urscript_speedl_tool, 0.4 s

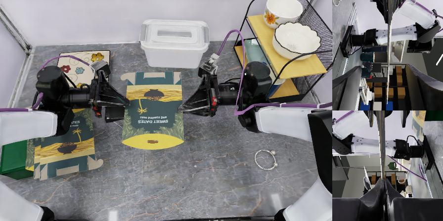R 41 497 289, -100 0 -1, 1 100 -1, 1. L -105 505 293, 100 2 6, 2 -100 3, 57. Camera 707, 0 87 49, 100 1 0

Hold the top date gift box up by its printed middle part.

speedl(in_tool([0.000, 0.000, 0.000, 0.00, 0.00, 0.00]), a=5) # right
rq_move(255) # right
speedl(in_tool([0.000, 0.000, 0.002, 0.00, 0.00, -0.01]), a=5) # left
rq_move(88) # left
